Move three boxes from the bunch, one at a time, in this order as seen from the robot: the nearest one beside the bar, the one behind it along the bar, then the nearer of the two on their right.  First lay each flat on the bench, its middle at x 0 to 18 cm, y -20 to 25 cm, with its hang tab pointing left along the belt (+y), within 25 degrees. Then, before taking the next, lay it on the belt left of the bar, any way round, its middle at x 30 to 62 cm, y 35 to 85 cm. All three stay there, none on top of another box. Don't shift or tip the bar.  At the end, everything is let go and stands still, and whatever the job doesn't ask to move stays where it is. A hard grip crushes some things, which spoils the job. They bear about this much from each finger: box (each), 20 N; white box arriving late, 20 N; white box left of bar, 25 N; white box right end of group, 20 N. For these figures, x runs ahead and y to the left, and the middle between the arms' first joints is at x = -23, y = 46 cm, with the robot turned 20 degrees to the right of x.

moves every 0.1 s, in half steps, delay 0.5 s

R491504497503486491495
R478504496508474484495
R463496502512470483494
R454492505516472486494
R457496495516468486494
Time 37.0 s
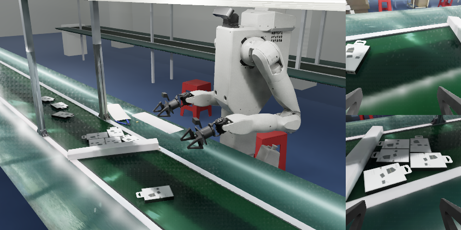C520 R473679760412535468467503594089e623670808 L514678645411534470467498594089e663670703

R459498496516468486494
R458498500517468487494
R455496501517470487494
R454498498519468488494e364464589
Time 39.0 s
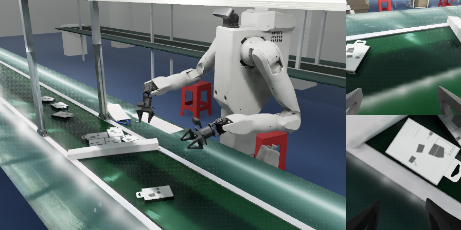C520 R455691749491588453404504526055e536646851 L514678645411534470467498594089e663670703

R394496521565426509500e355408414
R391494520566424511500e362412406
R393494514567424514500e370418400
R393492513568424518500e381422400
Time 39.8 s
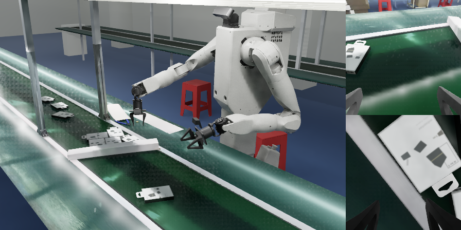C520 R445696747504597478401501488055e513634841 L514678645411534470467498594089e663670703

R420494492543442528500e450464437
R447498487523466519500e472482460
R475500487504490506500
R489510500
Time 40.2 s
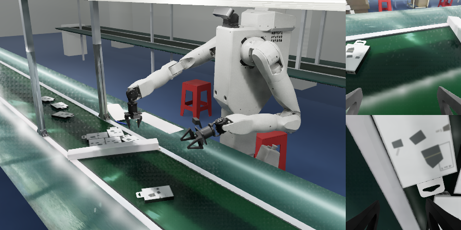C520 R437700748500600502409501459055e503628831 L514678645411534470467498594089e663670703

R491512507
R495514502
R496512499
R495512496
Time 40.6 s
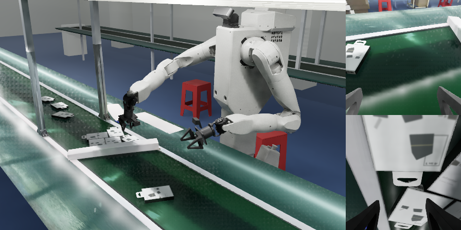C520 R428701746485597519423501437055e496624823 L514678645411534470467498594089e663670703

R495508496
R494504500
R494498500
R494496500
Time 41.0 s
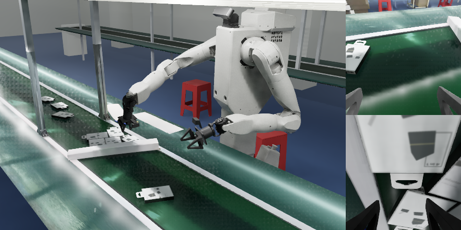C520 R427704748486597520422501438055e497625822 L514678645411534470467498594089e663670703

R494494500
R492494497
R494496498
R496496501
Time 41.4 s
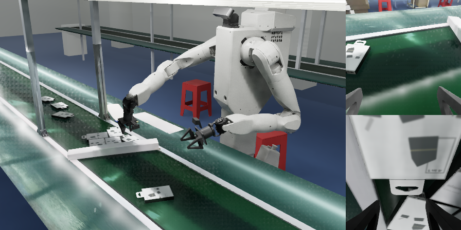C520 R427706747486597520422502438055e497626821 L514678645411534470467498594089e663670703

hold
hold
R496510499
R495524496
R497530497
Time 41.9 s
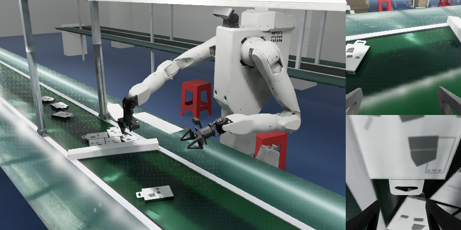C520 R427706747486597520422501437055e497626821 L514678645411534470467498594089e663670703

R504532495
R505528498498500499495
R503526499500500500495
R502516501500500500494
R501506498500500500494
R503502499500500500494
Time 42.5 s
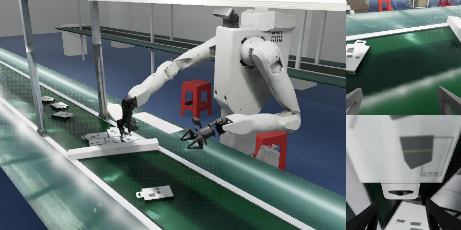C520 R425710747485597519422500437055e497628819 L514678645411534470467498594089e663670703

R503502499500500500494
R502502501501500498494
R502502501501500498495
R503500499500498500495
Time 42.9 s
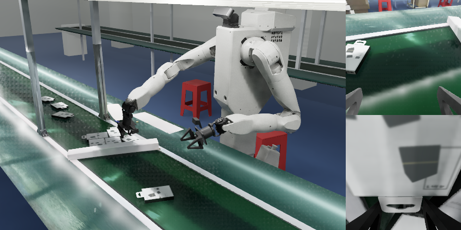C520 R425713747485597519422500438046e498629818 L514678645411534470467498594089e663670703

R493492502500500500507
R485484507500504500500
R487466508
R489448507
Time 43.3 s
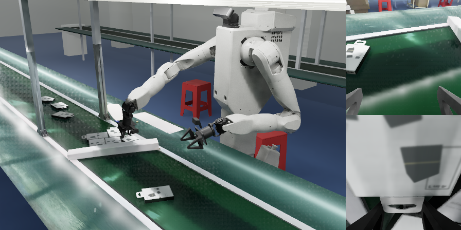C520 R425713747485597519422500437043e498629818 L514678645411534470467498594089e663670703

R490410505
R488382510
R486414510
R483460507
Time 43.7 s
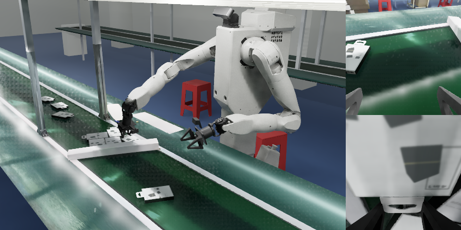C520 R425712747486597519422501438043e497628819 L514678645411534470467498594089e663670703

R495496507
R507512505
R503506503
hold
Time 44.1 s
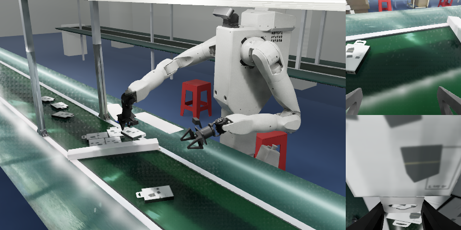C520 R424694748485597519422500437043e496623822 L514678645411534470467498594089e663670703

hold
hold
hold
hold
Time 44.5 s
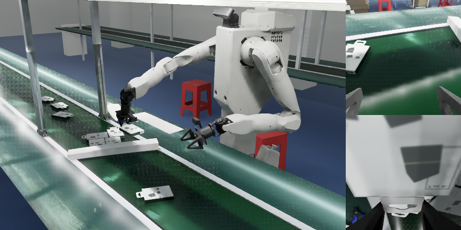C520 R424695748485597519422500438043e495621824 L514678645411534470467498594089e663670703

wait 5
R515500493500484500500 L500500500500500500495
R530500487500468500500 L500500500500500500495
R542500483500458500500 L500500500500500500494
R543502486502458501500 L500500500500500500494
R544502484502460501500 L500500500500500500494e505500485
R545502482500460500500 L500500500500500500494e506500483
R545500480500460500500 L500500500500500500494
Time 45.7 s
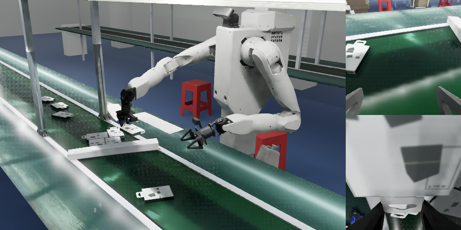C520 R426694746484597517428500430043e495621825 L514678645411534470467498594085e663670703

R546500485502460501500 L499500502500500500494
R544500484502460501500 L499500502500500500494
R545500482500460500500 L499500502500500500494
R543498481499460502500 L500504506501512496494
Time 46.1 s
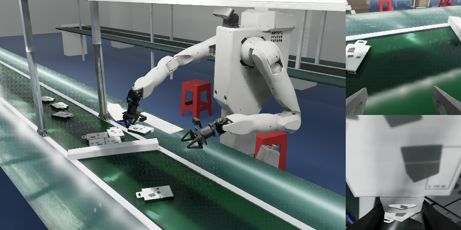C520 R435695742480597511451500413043e497620829 L514678644411534469467498594076e663670703

R545498482499460502500 L501506515503524491494
R545498482500460500500 L503508516500530487495
R545498480500458500500 L501506515498530487500
R543498481502458501500 L501504515498530489500
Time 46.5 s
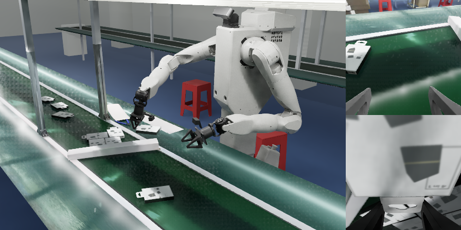C520 R444695738478597505478500403043e498619833 L514678644411534470467498594066e664670700

R545498482502460501500 L500502513498528489500
R545498480499460502500e507506509 L502506513498528489500
R545498480499460502500e509506510 L499506515498530489500
R549504482501460498500 L499506515496530488500
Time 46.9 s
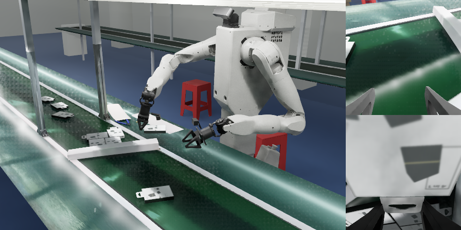C520 R452695735477597499503500400043e498618835 L514681649410541486483497598060e666669692

R553508483501460498500 L500508513496530488500
R549504482500460500500 L500508517496530488500
R547500483502460501500 L500510517496528488500
R543496481502460501500 L499508515493528489500e483474405
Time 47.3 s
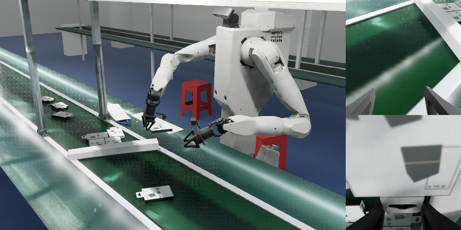C520 R461693729477597491535500406043e499617837 L515681654413549507506498600059e667667675

R545496480500460500500 L499508515493530489500e480470403
R546498478500460500500 L502508513491532488500
R548500479500460500500 L500506506491528490500
R548502479500460500500 L498506510491528490500
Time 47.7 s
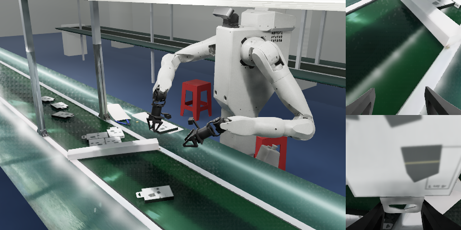C520 R472695726481597486560500420043e499617838 L515683658420556523526498596059e665664658

R551500478500458500500e485484488 L500508513491530490500
R549500477501458503500e481480482 L498506510488530491500
R543494475501460503500 L497506503488528491500
R540496472499460502500 L495504507488528491500
